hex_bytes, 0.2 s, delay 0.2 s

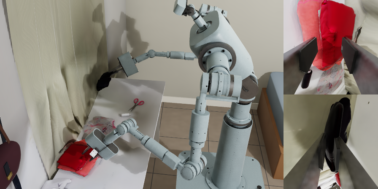R -210 1165 1969, -90 39 -18, 41 91 -9, 13. L -273 1217 1231, -60 77 24, -71 -64 29, 45. Base. Head 0 66. Camera 1298, 0 56 83, 100 0 0

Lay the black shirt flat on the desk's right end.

8F48A78127DB7FE7F9FFF8028058018008008007F9800800800800800
